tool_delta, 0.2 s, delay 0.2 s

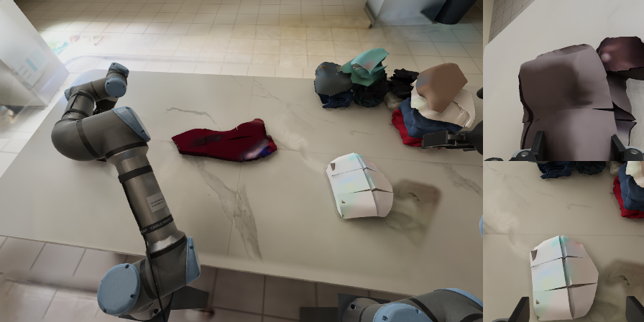R 455 440 316, 7 87 50, 99 -1 -12, 87. L -733 784 720, -57 66 -48, 11 64 76, 61. Camera 875, -3 84 54, 100 4 0

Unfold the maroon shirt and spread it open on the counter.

L501499500500500500459
